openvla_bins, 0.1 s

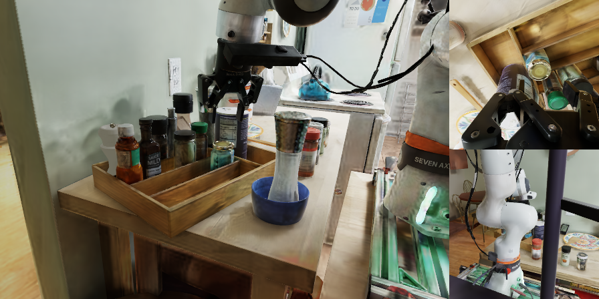R 3 -70 647, -13 86 50, -91 10 -41, 64. Camera 301, 3 -94 -34

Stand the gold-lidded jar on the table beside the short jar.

128 128 128 128 128 128 184
